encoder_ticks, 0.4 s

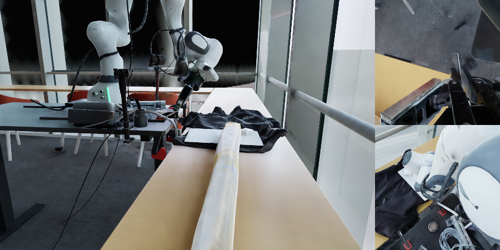R joints -12 24 -3 -130 -51 125 13, 391 -252 143, -40 -58 -71, -33 81 -48, 10. Camera 634 -1240 325, -19 95 -24, 98 20 0
1913,2317,2009,566,1466,3469,2201,10

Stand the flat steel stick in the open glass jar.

1886,2188,1989,450,1538,3534,2337,0
